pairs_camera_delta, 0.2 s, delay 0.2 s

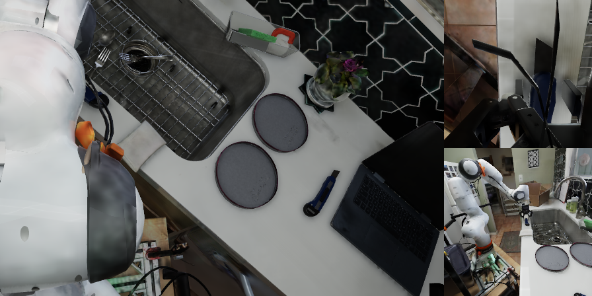R -372 -179 872, -40 32 86, 54 -68 50, 48. Camera 856, 38 -32 -87

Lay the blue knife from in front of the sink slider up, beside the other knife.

position x=+2 y=+1 z=+2 rotation rx=-0.1 ry=+1.0 rz=+0.1
